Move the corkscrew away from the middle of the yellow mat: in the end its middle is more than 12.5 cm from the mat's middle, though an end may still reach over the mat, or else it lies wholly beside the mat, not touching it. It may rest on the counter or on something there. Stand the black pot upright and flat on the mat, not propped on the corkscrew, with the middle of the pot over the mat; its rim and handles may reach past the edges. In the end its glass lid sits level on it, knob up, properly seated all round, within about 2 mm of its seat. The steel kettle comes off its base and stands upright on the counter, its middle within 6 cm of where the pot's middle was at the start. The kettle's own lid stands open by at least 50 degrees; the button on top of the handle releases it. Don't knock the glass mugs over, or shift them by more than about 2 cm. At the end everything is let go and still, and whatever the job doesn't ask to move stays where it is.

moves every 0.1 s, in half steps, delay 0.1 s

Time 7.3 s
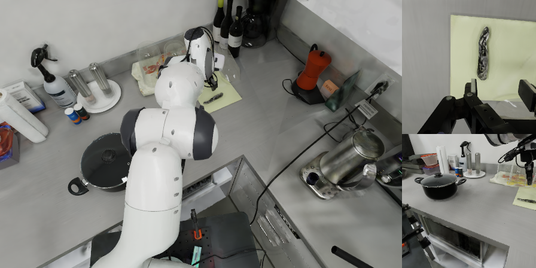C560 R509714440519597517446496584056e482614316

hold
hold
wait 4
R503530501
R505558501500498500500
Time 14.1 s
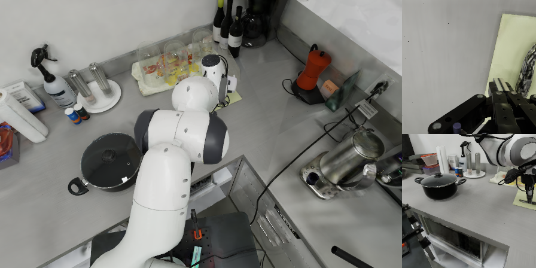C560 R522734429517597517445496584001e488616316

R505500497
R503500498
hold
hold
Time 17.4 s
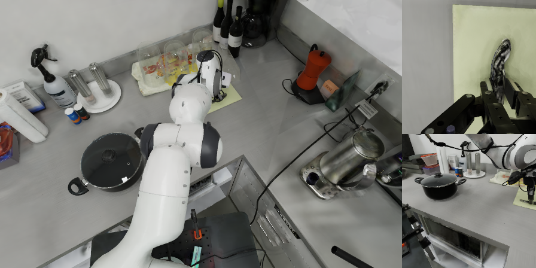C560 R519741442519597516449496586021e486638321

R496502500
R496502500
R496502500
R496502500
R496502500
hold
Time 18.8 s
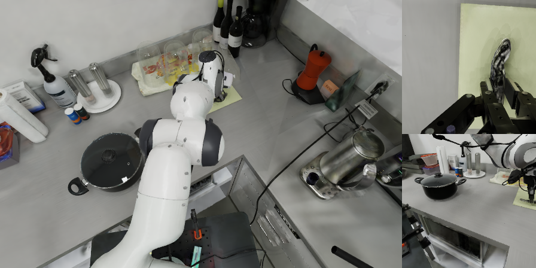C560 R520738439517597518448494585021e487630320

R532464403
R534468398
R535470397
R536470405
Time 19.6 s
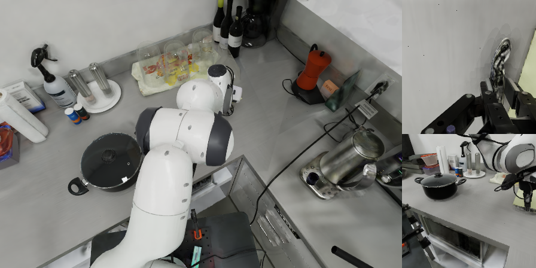C560 R527739419516597516448494585021e490612314

R523498469499502494490
R525492475499502494490
R525490480499502494490
R525492480
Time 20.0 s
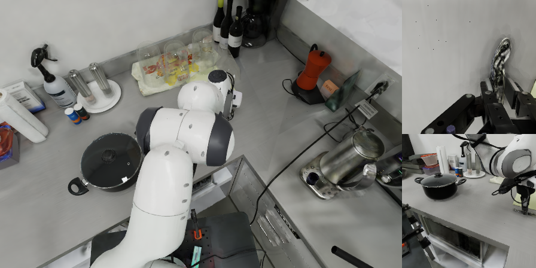C560 R527742416516597516448494585021e490612314

R526498477
R525500475
R525500475
R525500475
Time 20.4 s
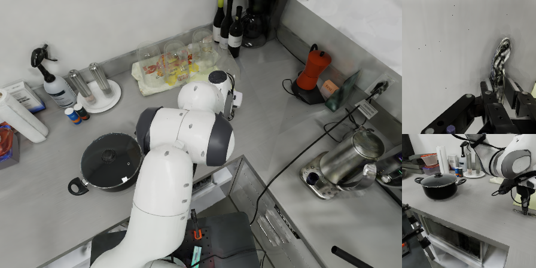C560 R528742416516597517448494585021e490612314

R525500475
R525500475
R525500475
R525500475
R525500475
R525500475
R525500475497502495524
R525500475497502495524
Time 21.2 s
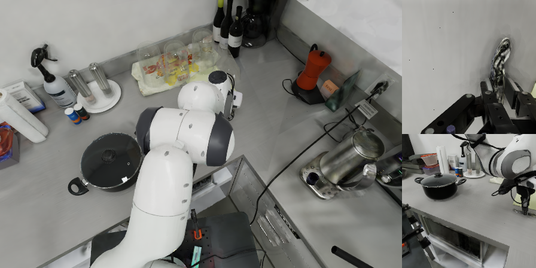C560 R528742416516597517448493585021e490612314

R525500475497502495523
R525500475497502495514
R523498477495502496505
R521498480
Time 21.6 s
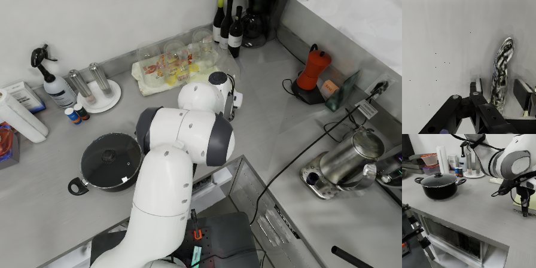C560 R528742415516597517448494585045e491612314

R500500500500500500500
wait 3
R499468498
R499434498
R473400483498498501528
R448370468497498502528
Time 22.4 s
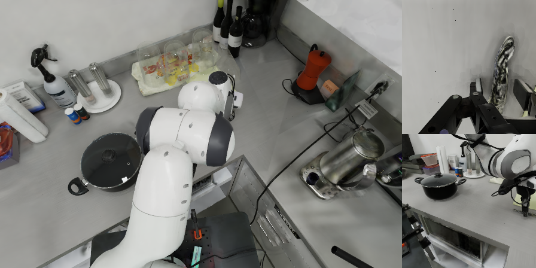C560 R528740415517597518448493585046e490610313

R416364446493496504524
R427394446492496502515
R416402432490496503505
R411408423490498503500
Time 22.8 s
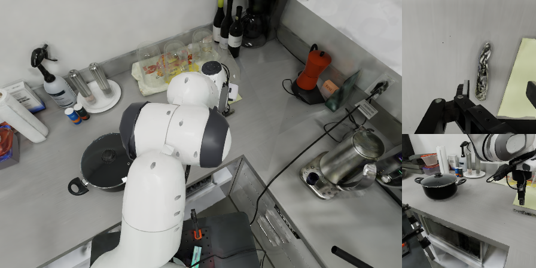C560 R519725413515597519445492583072e486598307

R400402416490498503500
R389392413490498503500
R385384411490498503500
R420408430491500501500
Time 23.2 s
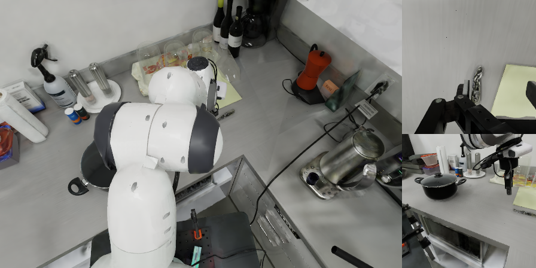C560 R504715404511598516441494581072e481587299

R435420436493502500500
R446432442493502500500
R441436442494502501500
R454446455
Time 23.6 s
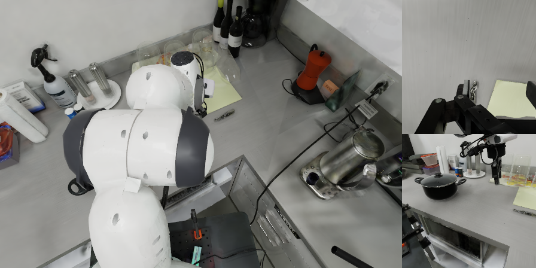C560 R492706396510599513439495579072e477578289

R447444455496502500500
R441442454
R431440448496502500500
R445446456
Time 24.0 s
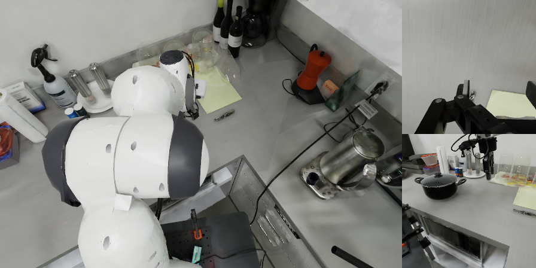C560 R484701390508599512437496578072e475574283

R444446454496502500500
R442448451
R433448447496502500500
R445454459
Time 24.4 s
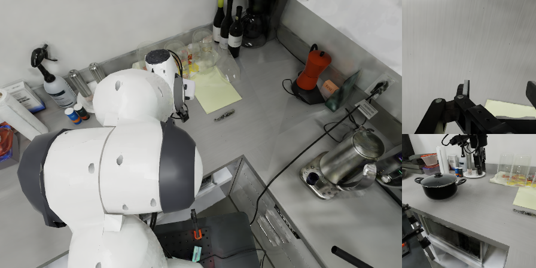C560 R474697385507599510436497576072e473570277

R441456456496502500500
R437458454
R429458449495504503500
R442460458497504502500
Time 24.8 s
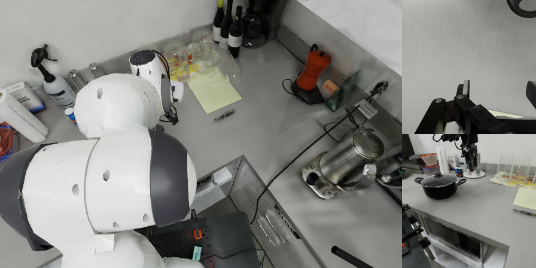C560 R464694379507599509434498575072e471568272

R439462458497504502500
R435464455495504503500
R424466448495504503500
R437468459495504503500
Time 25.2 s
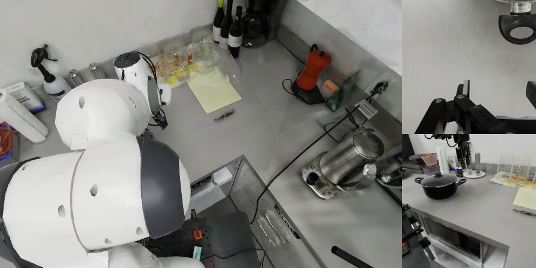C560 R455692373506600507432498573072e469566268

R435470458497504502500
R434472456498504504500
R423474451496504505500
R438474460497506502500
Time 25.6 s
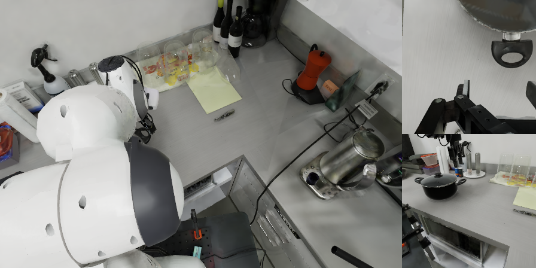C560 R445691367504600506431499572072e468565264

R435474458497504502500
R432474457497504502500
R421476452495504503500
R438476460495506503500
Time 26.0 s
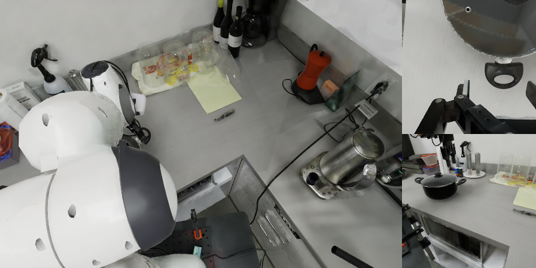C560 R434691360503600504429499571072e466565262

R436476460495504503500
R433476459498504504500
R426476456498504504500
R437474461497504502500
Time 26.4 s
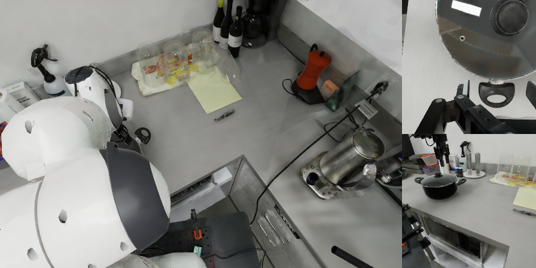C560 R425692354502600503428500569072e465564260

R441474465497506502500
R452474471497506502500
R457476475497506502500
R460476477497506502500
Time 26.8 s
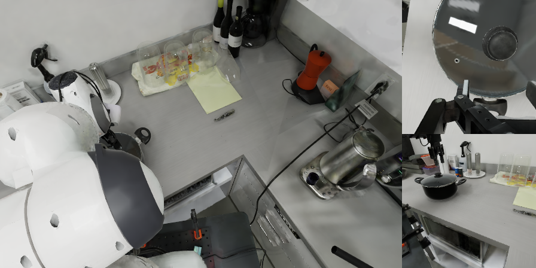C560 R416691349501600502427500568072e463564259

R465476481497506502500
R472476484498506501500
R476476487498506501500
R476476487498508501500
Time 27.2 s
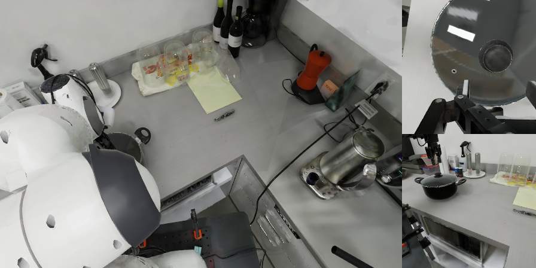C560 R412692347501600501426500567072e463564259

R477476488498508501500
R476476487497508502500
R480476491497506502500
R484476493498506501500
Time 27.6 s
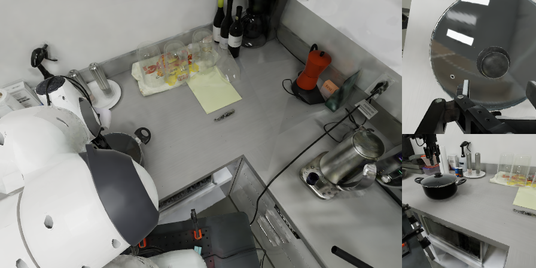C560 R409692345501600501426500567072e462564258

R489476497498508501500
R492476498498508501500
R492476498498508501500
R492476498498508501500
